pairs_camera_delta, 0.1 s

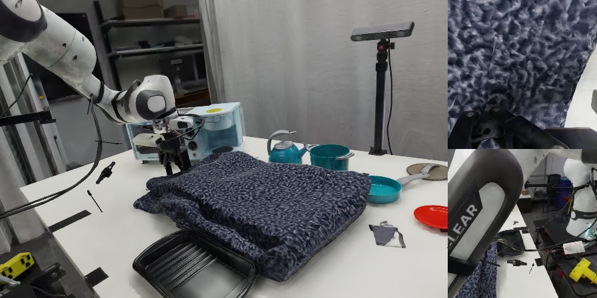R -159 101 983, 16 95 26, -70 -8 71, 88. Camera 394, -15 -94 -31

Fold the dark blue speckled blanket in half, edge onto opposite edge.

position x=+2 y=+8 z=+12 rotation rx=+2.3 ry=+0.0 rz=+0.3
